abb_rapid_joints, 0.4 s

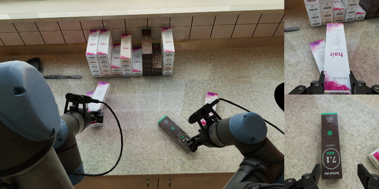R joints -46 -85 -156 -5 87 6, 360 -163 62, 36 26 -89, 60 -80 1, 70. L joints -74 -109 -152 31 72 21, 483 212 66, 69 -16 -71, -22 -98 0, 44. Camera -6 2 844, 59 2 -81, -1 -100 -3
T_ROB_R: MoveAbsJ [-45.9,-84.5,-156.0,-4.6,87.2,5.9], vmax, fine, tool0;
T_ROB_R: g_MoveTo 69.9;
T_ROB_L: MoveAbsJ [-74.4,-108.9,-152.0,31.0,71.9,20.9], vmax, fine, tool0;
T_ROB_L: g_MoveTo 43.5;

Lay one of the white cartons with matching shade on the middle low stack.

T_ROB_R: MoveAbsJ [-45.0,-80.1,-160.0,-6.6,89.1,4.1], vmax, fine, tool0;
T_ROB_R: g_MoveTo 69.7;
T_ROB_L: MoveAbsJ [-102.2,-115.2,-136.5,24.7,97.1,-6.7], vmax, fine, tool0;
T_ROB_L: g_MoveTo 4.3;
